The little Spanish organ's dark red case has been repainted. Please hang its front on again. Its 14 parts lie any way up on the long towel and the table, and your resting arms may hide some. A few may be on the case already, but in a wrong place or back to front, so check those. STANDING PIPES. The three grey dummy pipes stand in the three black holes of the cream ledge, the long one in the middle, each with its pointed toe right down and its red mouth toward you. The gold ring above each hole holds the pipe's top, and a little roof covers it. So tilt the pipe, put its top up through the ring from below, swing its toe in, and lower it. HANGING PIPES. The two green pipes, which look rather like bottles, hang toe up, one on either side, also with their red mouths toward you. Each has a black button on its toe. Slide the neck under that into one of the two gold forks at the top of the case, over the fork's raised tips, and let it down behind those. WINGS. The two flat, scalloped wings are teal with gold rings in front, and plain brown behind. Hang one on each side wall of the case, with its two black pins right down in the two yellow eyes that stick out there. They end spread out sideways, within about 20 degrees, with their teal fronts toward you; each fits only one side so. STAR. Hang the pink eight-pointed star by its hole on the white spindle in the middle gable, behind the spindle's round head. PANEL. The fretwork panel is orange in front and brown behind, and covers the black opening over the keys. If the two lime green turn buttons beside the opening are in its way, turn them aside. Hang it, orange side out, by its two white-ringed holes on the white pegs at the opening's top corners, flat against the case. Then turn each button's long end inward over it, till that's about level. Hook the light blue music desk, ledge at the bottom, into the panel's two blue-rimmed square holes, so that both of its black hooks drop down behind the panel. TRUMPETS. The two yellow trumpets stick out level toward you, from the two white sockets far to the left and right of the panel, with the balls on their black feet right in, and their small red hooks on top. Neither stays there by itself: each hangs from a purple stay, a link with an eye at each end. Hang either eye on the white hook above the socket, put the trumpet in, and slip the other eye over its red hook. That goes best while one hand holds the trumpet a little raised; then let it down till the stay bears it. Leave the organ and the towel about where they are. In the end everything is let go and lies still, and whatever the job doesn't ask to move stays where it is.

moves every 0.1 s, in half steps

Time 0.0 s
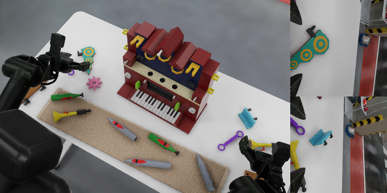C561 R599784363516548586595516474096e513737271 L427796462543564564587490452096e366745346

R496482498 L500484500
R493464497499498498500 L500466500
R491438496 L500438504
R487424494497496499500 L500422507
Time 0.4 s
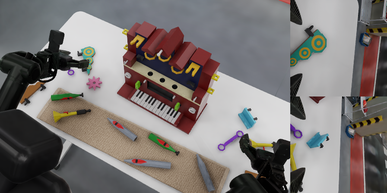C561 R598778363515549586595516474096e512738270 L427791461543565563587489452096e366744347

R444436473491484494500 L499396503502502499500
R405456455484474489500 L496380498503504501500e486480534
R380484442479470489500 L486402469507524503500e430474524
R378488441481468488500 L472438435507544508500
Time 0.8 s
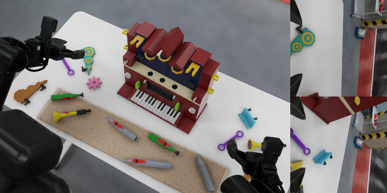C561 R579766354503557582599508491096e509741257 L426769456551564558580490441096e357739352

R378492438479468489500 L459478410503550512500
R378490438479470489500e488490407 L463488405501552513500
R393490448482474490500 L462490406501552513500
R406494454484476493500 L460488407503552512500
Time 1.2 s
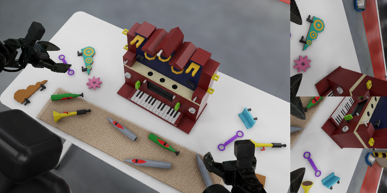C561 R559764344493566575600502508096e506740242 L421765439563567540557495418096e335730351

R433496466488482496500 L465492419502544511500
R452498475492486495500 L468498428502538511500
R474500488496494498500 L478498448502528508500
R491502496 L481500465501518506500
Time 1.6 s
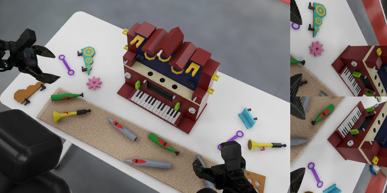C561 R549763339488570570599500517096e505738235 L415763424568570521530500405096e320717348

L491500482499510503500
L495500496
hold
hold
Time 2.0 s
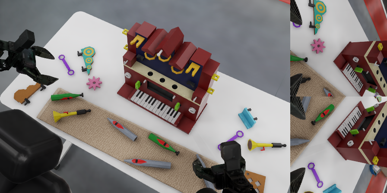C561 R548763339488570570599500517096e505738235 L415763423568571519527500404096e319716347

hold
L509506488499500503500
L522510475500502504500
L546512456500508507494
L557516444498510508494
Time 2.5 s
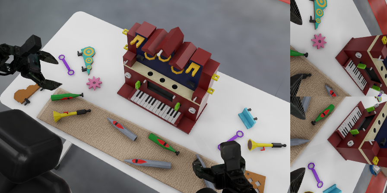C561 R548763339488570570599500517096e505738235 L419766417565574517525500403095e321717349

L575518426500512512488
L588522414501512513490
L599522405498516513487
L600520406498516513491
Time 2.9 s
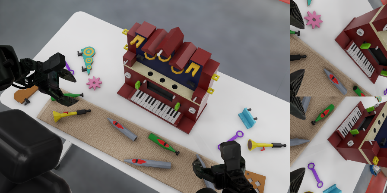C561 R548763339488570570599500517096e505738235 L435772400557581512518502402082e332723356

L599518409499516514489
L599518409501516513492
L598518410500516512489
L590522417499514514491
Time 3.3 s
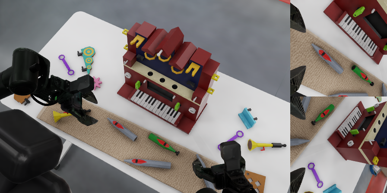C561 R548763339488570570599500517096e505738235 L453777382550586506509502400070e352728366

L589524420500514516488
L592528413500514519491e631484547
L591528412500514519488e637490525
L587530419500514516492
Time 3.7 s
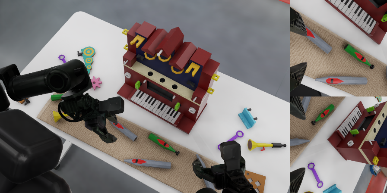C561 R548763339488570570599500517096e505738235 L471783365540592502500502400058e377726373

L588528414498516515488
L586528410499514517492
L577524423499512514490e614464491
L563522434500510512494e593456495
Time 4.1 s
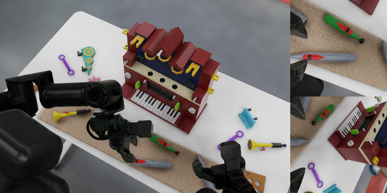C561 R548763339488570570599500517096e505738235 L487789347530595497492500400047e401723369

L542516465503508510494
L532510469502506508500
L516504488
L504500495e510484508
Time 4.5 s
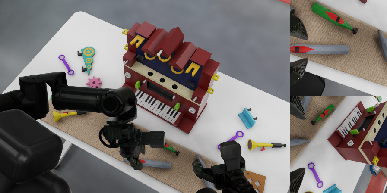C561 R548763339488570570599500517096e505738235 L492791342526596497489500401043e410720367

Le500484512
L500498504
hold
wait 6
L505516497
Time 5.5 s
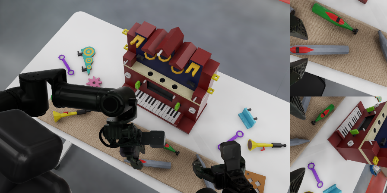C561 R548763339488570570599500517096e505738235 L493791342526596498488501401042e411718369

L512532493
L510542494e513488502
L506544494e513480506
L502532511
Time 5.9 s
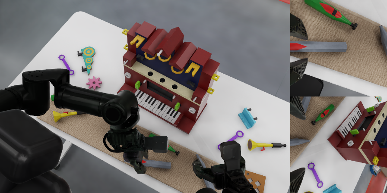C561 R548763339488570570599500517096e505738235 L495798340526596497488500401042e412716369

L499520510
L502508503501500502470
L501504502501500502470e508488505
L499502503501500502476e504488507
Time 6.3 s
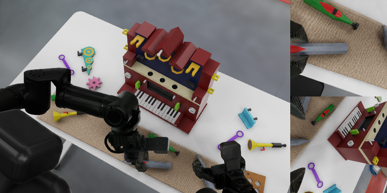C561 R548763339488570570599500517096e505738235 L496799341526597497488501401024e413715369

L499502505501500502489
L498502504500500500489
L499502503500500500489
L498502501
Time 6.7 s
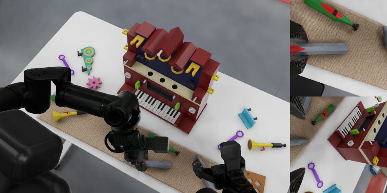C561 R548763339488570570599500517096e505738235 L495799341525597498488501401024e413714369

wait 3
R502512492496498498493 L500488500
R502524485492496498493 L500474500
R505544474487494498482 L504440502501500497490
R507558465486492497485 L507414508501498495490e500454531
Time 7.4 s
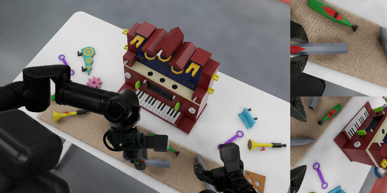C561 R549769336487575565598499520086e506737233 L495792341525597497489500401024e412713371

R510578452481492495471 L513418532508486479490e463470543
R512590443476490496477 L514434566520478467490
R511582449477490497472 L506450567517472462490
R510572454482492497481 L511452561516470457490
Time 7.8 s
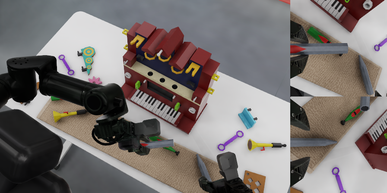C561 R552784326486583553596499527055e508734228 L498779354546587516508513401024e400713377

R506552468487496498483 L507458561518470456490
R503540475490498499490 L506458560518472456490
R503518489495498499494 L505458558516472457490
R500508496 L504458561516470457490
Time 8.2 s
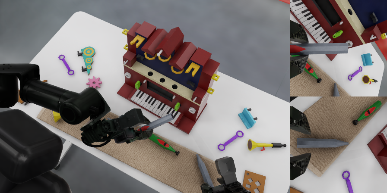C561 R552791322486586548596499529043e508733227 L501770369565565540535521409024e384721377

L505460562516470457490
L504466561517470459490
L504468561517470459490e472546458
L502470562517470459490e484548454
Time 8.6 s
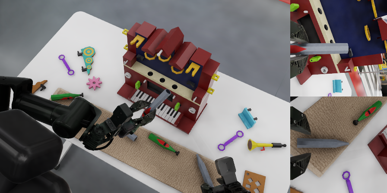C561 R552791322486587548596500529042e508733227 L502761382570539560558519420024e377728372

L503470563516468460490
L505468565516468460490
L507472557513474464490
L503478552512476469490
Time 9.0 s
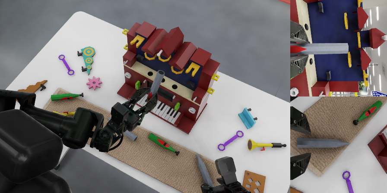C561 R552791322486587548596500529042e508733227 L503753396561508579578506438024e379735363

L502482538510482478490
L503488528507488484490
L502494515505494492490
L501498506
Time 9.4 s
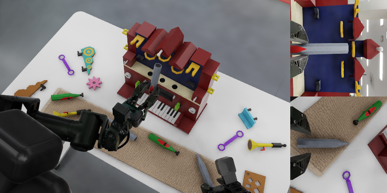C561 R552791322486587548596500529042e508733227 L504751401556499583583501444024e383737359

hold
hold
L502496499
L502496499
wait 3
L510498513
L519498524
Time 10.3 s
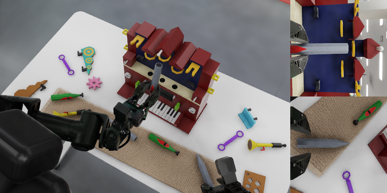C561 R552791322486587548596500529042e508733227 L505751402556499583583501444024e385737359

L522496533502498499490
L522494533
L514496519
L505496509
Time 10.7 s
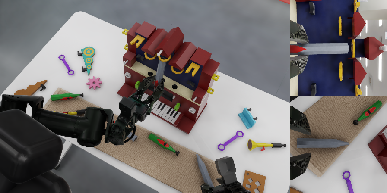C561 R552791322486587548596500529042e508733227 L508750407555498584584501445024e388737360

L503490505
L504482507501500497490
L505474509
L504476507503500498490
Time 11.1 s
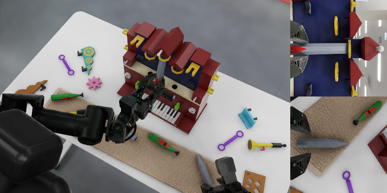C561 R552791322486587548596500529042e508733227 L509748407555497584584501445024e388736360

L505472509
L505470509505500497490
L505466511505500497490
L505470511505500497490
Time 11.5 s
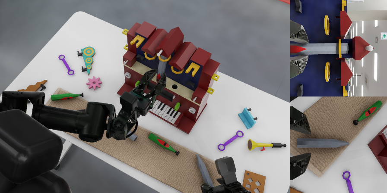C561 R552791322486587548596500529042e508733227 L510742409555494583584501445024e390735361

L506480513512500493490
L508492514521500488490
L507504512523500488490
L508506509522500486490
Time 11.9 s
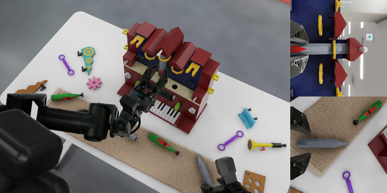C561 R552791322486587548596500529042e508733227 L511739412554477581584501445024e393735360

L506506506512500493490
L503508501
L500516500
L502528499
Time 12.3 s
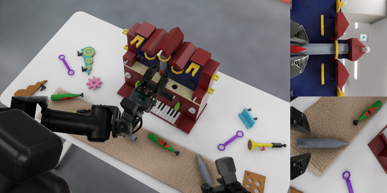C561 R552791322486587548596500529042e508733227 L512741413553473581584500445024e396736357

L501524497
L501510497
hold
hold
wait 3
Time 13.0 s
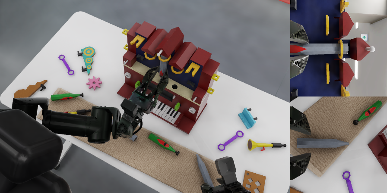C561 R552791322486587548596500529042e508733227 L512743413553473581584501445024e397736356

L499502498500500500514
L499502498500500500511
L499502498500500500508
hold
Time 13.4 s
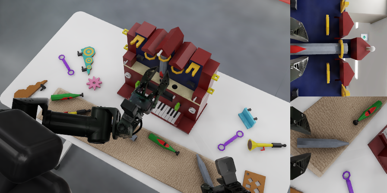C561 R552791322486587548596500529042e508733227 L512743412553474581584501445033e397736356

hold
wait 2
R495516510503500501500 L492506486
R489534521 L481510472
R487540524 L475516459
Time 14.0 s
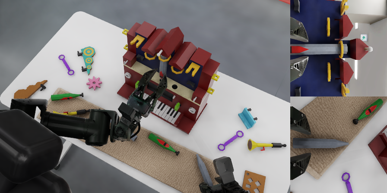C561 R551795325486586549596500529042e507734229 L509744409553473581584501446033e395737356

R491536524 L473516456
R494524518 L485510472
R495516510 L497504490
R500506504502498499470
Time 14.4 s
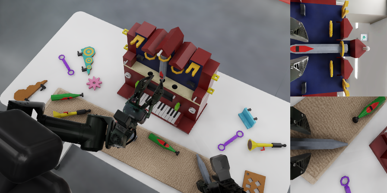C561 R550799328485586549596500529039e507736231 L507746404553473580584501445033e392739355

R501502502500498500470
R502500499500500500476
R502500499500500500489
R500500500500500500489
R500498500500500500489
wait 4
R500488500 L494506483501508502500
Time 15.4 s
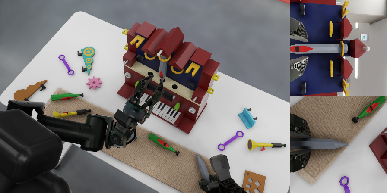C561 R550799328485586549596500530024e507736231 L507745404554473580583501444033e390739355

R500476500 L489512467499516503500
R501442502501498497490 L479524443499526505500
R499416503501498495490 L473528425499534505500
R493428511508490471490 L462538403500544507500
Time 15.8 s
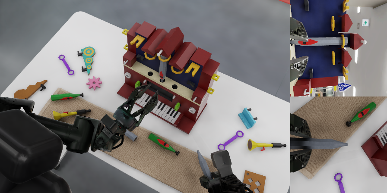C561 R550788328489586550595494531024e508734229 L503749392570475567570503429033e379738359

R480456517513484452490 L456544386500552507500
R457480514512480451490 L452548379499556510505
R456486515512478451490 L452546379499556510505e417486502
R456488515513476448490 L457538398500548507505e435490497
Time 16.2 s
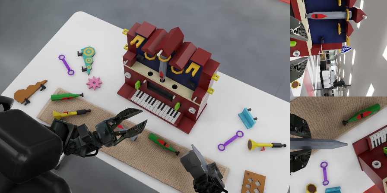C561 R546781333515580559580456540024e500732219 L494757369592480535537507407036e362735361

R454490514513478448490 L460534414499538505500
R450492514512478451490 L472526438499528505500
R450492514510478452490 L481520453499520505500
R454492514512476451490 L490508476501510502500
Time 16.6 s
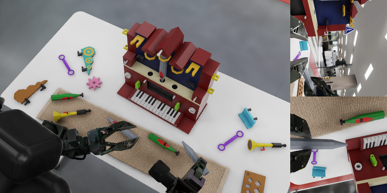C561 R541777336533566568554428544024e495728210 L489761358597483518520508402038e357734362

R453492515514474449490 L497502490
R458498512513474452490
R458500512513474452490
R464498510513472452490
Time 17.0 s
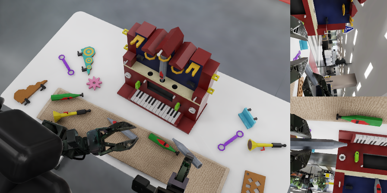C561 R534772340540541582514409539024e493723205 L489761357597483517519508402038e356733362

R462498511514470454490
R468496513514470454490
R468498513515470456490
R469494514517468455490
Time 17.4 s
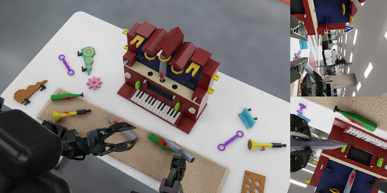C561 R527769343531518593474407526024e496722205 L489761357597483517518508402038e357734362

R472494515516468453490
R473494517516468453490
R473492517518468452490
R474490516516468453490
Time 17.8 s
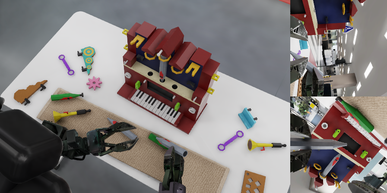C561 R519766347507495600436423501024e501724210 L489761357597483517518508402038e357734362

R474488518512466455490
R474486518510464454490
R474486518507462454490
R472486519504460456490
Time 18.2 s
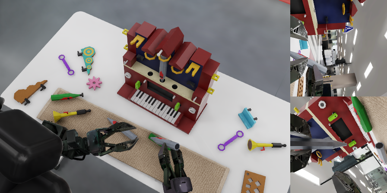C561 R513763349481491598419445479024e508724215 L489761357597483517518508402038e357734362

R473484521501458455490
R473482521497458457490
R472482519495458456490
R469480519493456458490
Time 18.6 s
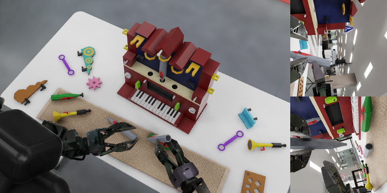C561 R505761353448506585417472451024e522718223 L489761357597483517518508402038e357734362

R470478520493456458490
R471476522495456456490
R470476523496456458490
R476476522497462464490
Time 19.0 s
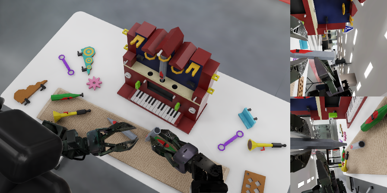C561 R499758356429529564431492428024e531713233 L489761357597483517518508402038e357734362

R479476520497468469490
R483482515498478478490
R487484513500484484490
R491494505499490491490
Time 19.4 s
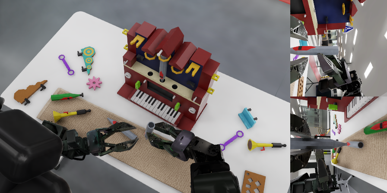C561 R496755358426541553442500418024e535711239 L489761357597483517518508402038e357734362

R496496505
hold
hold
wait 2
R503500501 L501500502499508503500
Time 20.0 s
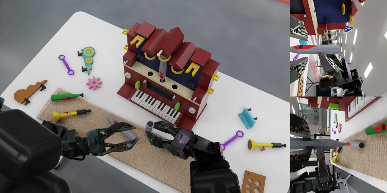C561 R496755358425541552443500418024e535712240 L489762356597483515517508402038e356733362

R507498500 L501498506499516505500
R505498501 L502492515501524509500
L505488516500530512500
L504488521500540516500
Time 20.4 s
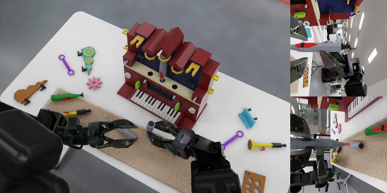C561 R497755358425542552443500418024e535712240 L489762357599491495496506400038e355727368

L505486523503548520500
L506482529504548518500
L507482531504548518500
L506488529503542517500
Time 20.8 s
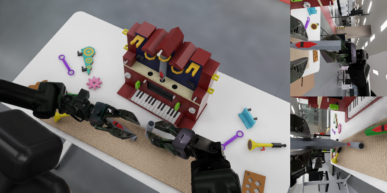C561 R497755358425542552443500418024e535712240 L490760359591505460460503409038e358717378

L508486525503534512500e533478524
L508488516501524509500e529488513
L509488518501516506500
L506492513502510503500
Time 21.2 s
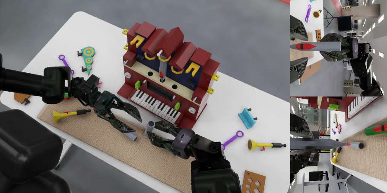C561 R497755358425541552443500418024e535712240 L490759362583511445444500417038e363714381

L505492509
L503494505
L502496503
L502496503
L502496503
L501496502
hold
